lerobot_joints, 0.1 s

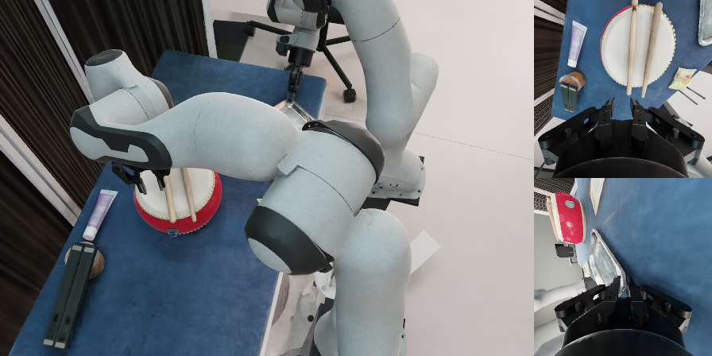R joints -16 35 -34 -128 48 99 -132, 304 -437 25, 1 80 -60, 0 -60 -80, 11. L joints 6 11 -28 -110 15 106 -15, 516 90 247, -15 23 -96, -85 -52 0, 32. Camera 126 499 1139, 13 -48 -86, -96 -27 0
{"right_j1.pos": -15.9, "right_j2.pos": 34.8, "right_j3.pos": -34.1, "right_j4.pos": -128.2, "right_j5.pos": 48.1, "right_j6.pos": 98.7, "right_j7.pos": -131.8, "right_grip.pos": 12, "left_j1.pos": 5.7, "left_j2.pos": 10.9, "left_j3.pos": -28.4, "left_j4.pos": -110.0, "left_j5.pos": 14.6, "left_j6.pos": 106.1, "left_j7.pos": -15.1, "left_grip.pos": 37}

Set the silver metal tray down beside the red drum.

{"right_j1.pos": -15.3, "right_j2.pos": 32.1, "right_j3.pos": -35.8, "right_j4.pos": -128.6, "right_j5.pos": 45.9, "right_j6.pos": 97.3, "right_j7.pos": -130.0, "right_grip.pos": 0, "left_j1.pos": 5.7, "left_j2.pos": 10.9, "left_j3.pos": -28.4, "left_j4.pos": -110.0, "left_j5.pos": 14.6, "left_j6.pos": 106.1, "left_j7.pos": -15.2, "left_grip.pos": 37}
